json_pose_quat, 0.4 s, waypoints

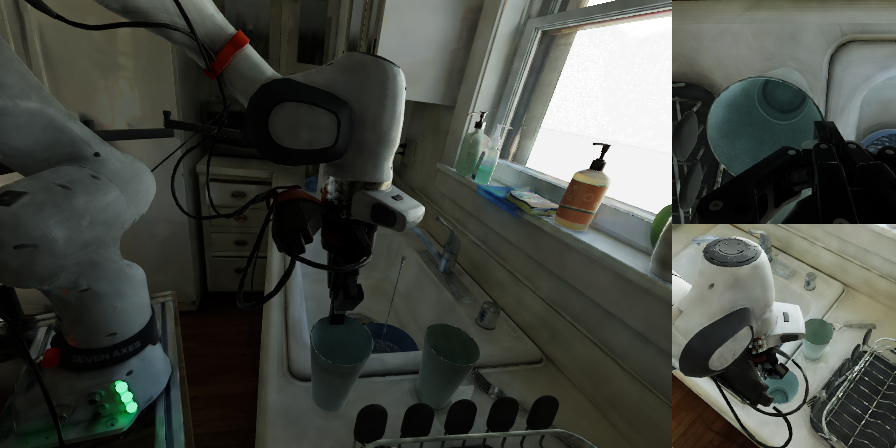R 300 -176 173, -5 -8 -100, 32 94 -9, 3. Camera 96 -463 490, 48 77 -42, 87 -48 12
{"arm": {"position": [0.300, -0.176, 0.173], "rotation": [0.016, -0.162, -0.986, 0.043], "gripper": 0.003}}

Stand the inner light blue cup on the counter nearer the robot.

{"arm": {"position": [0.298, -0.180, 0.141], "rotation": [0.011, -0.174, -0.983, 0.059], "gripper": 0.000}}
